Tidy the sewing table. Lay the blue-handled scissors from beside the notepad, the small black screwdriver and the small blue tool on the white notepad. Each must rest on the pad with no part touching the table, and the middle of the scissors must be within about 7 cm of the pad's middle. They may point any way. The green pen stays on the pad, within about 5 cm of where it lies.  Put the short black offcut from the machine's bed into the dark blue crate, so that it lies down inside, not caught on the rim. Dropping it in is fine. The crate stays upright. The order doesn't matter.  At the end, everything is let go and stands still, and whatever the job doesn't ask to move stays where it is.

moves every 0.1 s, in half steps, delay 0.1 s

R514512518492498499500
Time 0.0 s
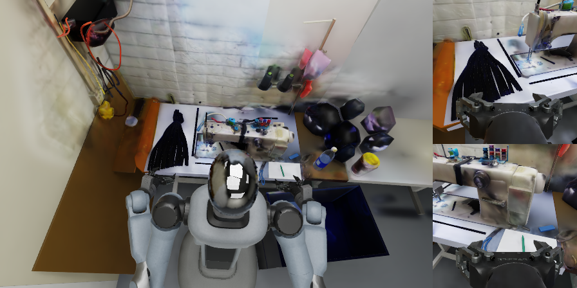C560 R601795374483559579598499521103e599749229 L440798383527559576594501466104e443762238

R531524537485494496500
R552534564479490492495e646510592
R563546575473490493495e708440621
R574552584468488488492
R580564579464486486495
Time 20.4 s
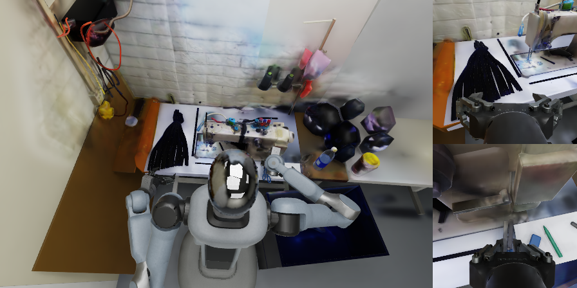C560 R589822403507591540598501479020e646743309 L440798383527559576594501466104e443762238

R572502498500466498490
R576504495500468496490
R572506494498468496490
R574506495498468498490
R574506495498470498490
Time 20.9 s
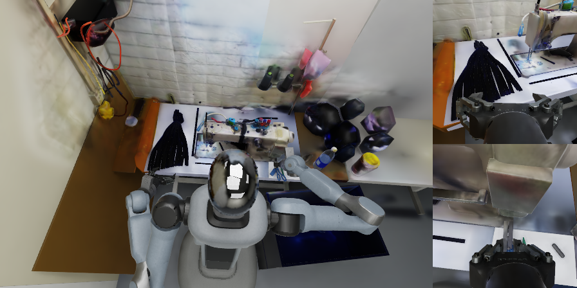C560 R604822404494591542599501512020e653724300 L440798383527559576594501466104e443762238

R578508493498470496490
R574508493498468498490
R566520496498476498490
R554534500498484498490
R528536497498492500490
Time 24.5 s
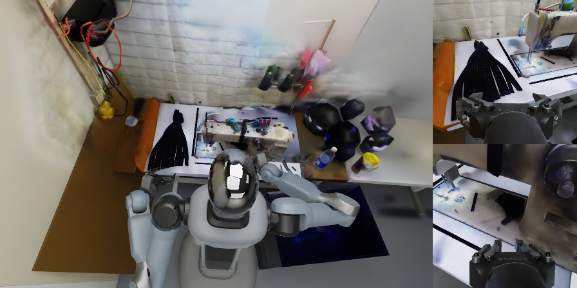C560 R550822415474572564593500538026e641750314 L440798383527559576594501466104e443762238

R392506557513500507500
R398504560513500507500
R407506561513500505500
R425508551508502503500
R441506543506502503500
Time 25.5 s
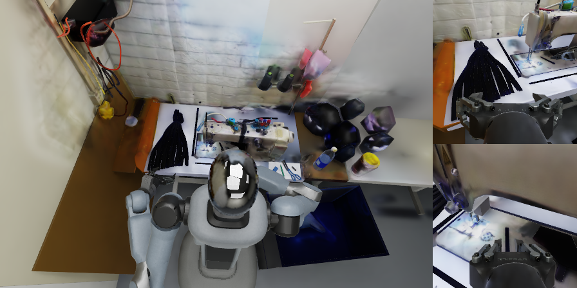C560 R520824434470562573593500538026e619769333 L440798383527559576594501466104e443762238

hold
R493506513
R489514523
R487524528
R489530525
R494530515
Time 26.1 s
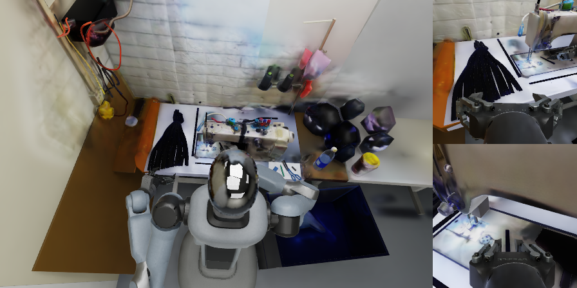C560 R517828439470561573593500538026e617769335 L440798383527559576594501466104e443762238

R498524504e497496508
R500516500e503494508
R500508500
R502506500498500500481
R502506498498500500481
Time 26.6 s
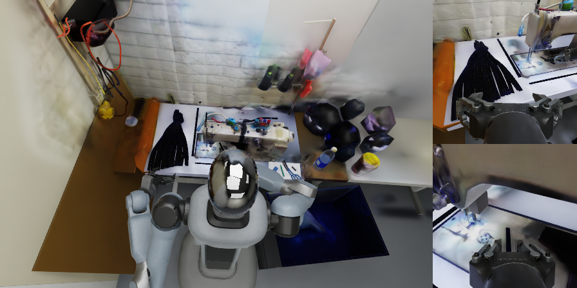C560 R517831439470561573593500538020e615769337 L440798383527559576594501466104e443762238

R502506498498498500487
R502504498
R502496500
R502486498
R502464498
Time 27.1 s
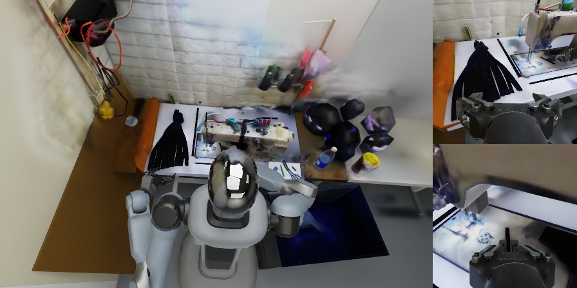C560 R517831439470562572592500538009e616769337 L440798383527559576594501466104e443762238

R498444502
R495456505
R496480502
R500496498
hold
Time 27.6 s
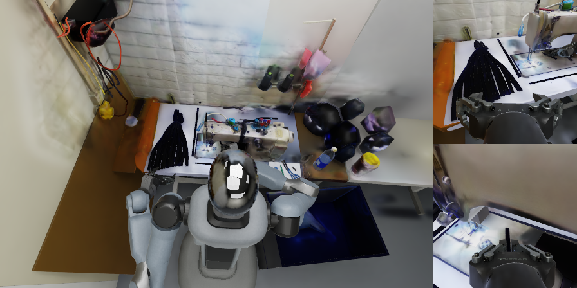C560 R517824439470562572592500538009e618767337 L440798383527559576594501466104e443762238

R498496498
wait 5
R512494486
R527488475498500498500
R549484452494500497500
R561480436492500497500
R577480420489500495500
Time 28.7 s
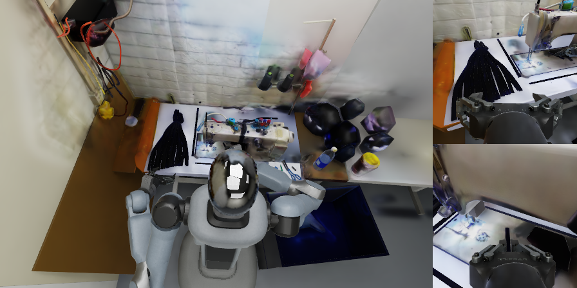C560 R527821431472566570593500538009e626762331 L440798383527559576594501466104e443762238

R582480412487500495500e580432446
R586480409487500495500e582420442
R586480411487498495500
R586482407487498495500
R588484407487498495500
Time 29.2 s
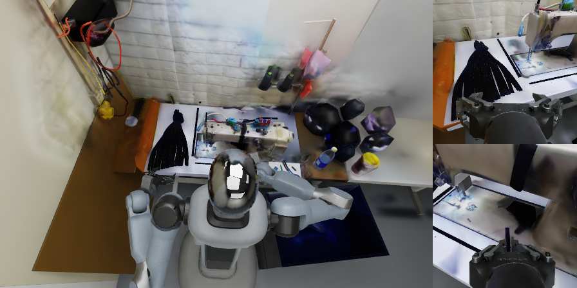C560 R551817409476575562593499537009e644743316 L440798383527559576594501466104e443762238

R584486408487498495500
R586488409487500495500
R586490407487500495500
R590492407487500495500
R590498407487498495500
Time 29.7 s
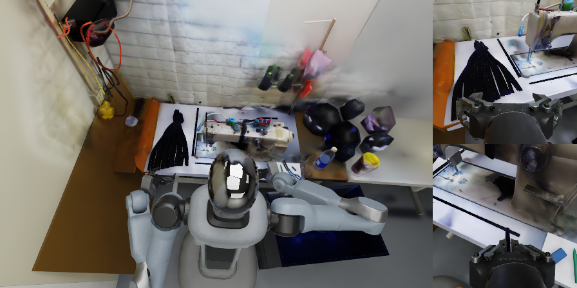C560 R574814386479582553593500537009e654714297 L440798383527559576594501466104e443762238

R592502407487498495500
R594504406487500495500
R594506406487502495500
R595510404487500495500
R598514406489500495500e463392496
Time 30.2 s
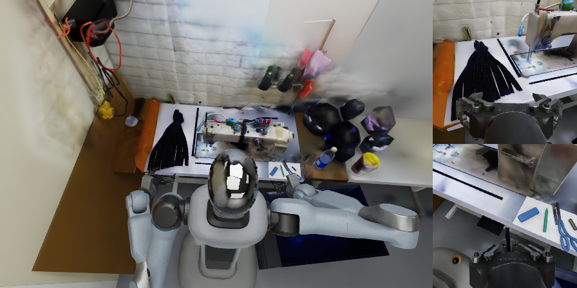C560 R596815363481587545592501539009e650683285 L440798383527559576594501466104e443762238

R604518407489502493500e465406510
R601520403487500493500
R602520405489502495500
R604520407489502495500
R604524405489500495500
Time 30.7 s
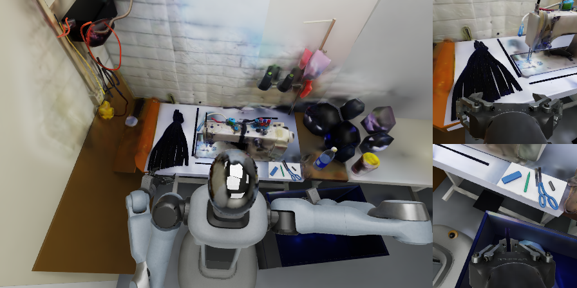C560 R620818341484591537592501538009e643665285 L440798383527559576594501466104e443762238

R604524407491500495500
R606526405491502495500
R606526405491502493500e507506527
R594526412491500495500e511514527
R581526418492500497500
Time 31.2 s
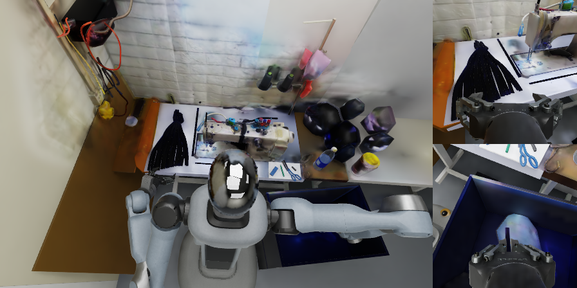C560 R643824319487594532593500538009e643664288 L440798383527559576594501466104e443762238

R565520440494500497500
R549514454
R525508477
R511504487
R500502496
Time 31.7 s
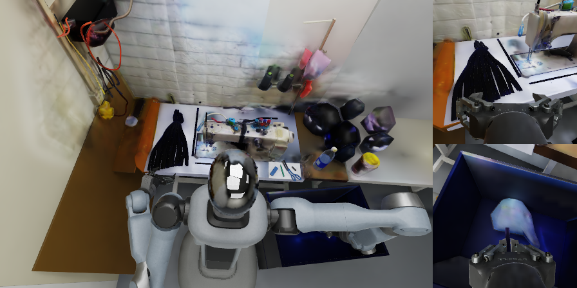C560 R654827310489595529593499538009e645667290 L440798383527559576594501466104e443762238

R498502496
R498502496
R498502496
hold
R500502498500500500537
R500500500500500500537
R500500500500500500529
R502500500500500500510
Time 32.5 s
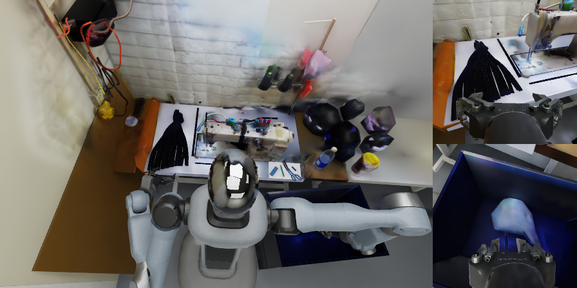C560 R653827310488595529593500538043e645667290 L440798383527559576594501466104e443762238

hold
hold
hold
hold
R501480494504500502500
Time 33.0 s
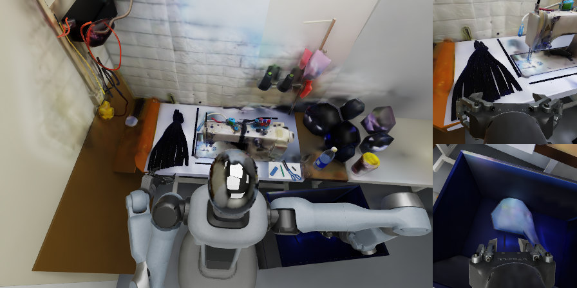C560 R653827309488595529593500538045e644666290 L440798383527559576594501466104e443762238

R505462487508500503500
R515442474513500505500
R515434474515500506500
R519446476510502503500e477472460
R514462484508502501500e480480450
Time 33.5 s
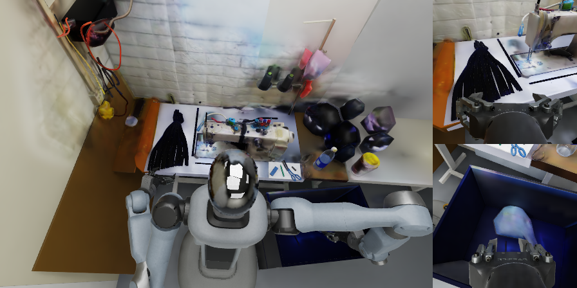C560 R655814304483591538592501538045e641661288 L440798383527559576594501466104e443762238

R508480497506500501500
R506492499
R502498502
hold
hold
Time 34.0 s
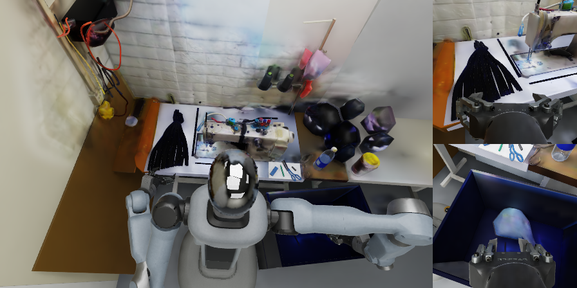C560 R655812304483590540592501538045e639660283 L440798383527559576594501466104e443762238

hold
hold
hold
hold
hold
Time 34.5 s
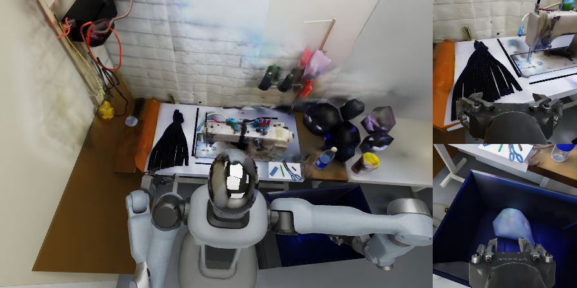C560 R656812304483590541592500538045e639659283 L440798383527559576594501466104e443762238

hold
hold
hold
hold
hold
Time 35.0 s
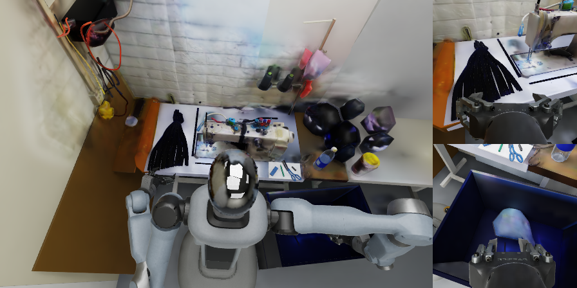C560 R655812304483590541592500538045e639659283 L440798383527559576594501466104e443762238

done
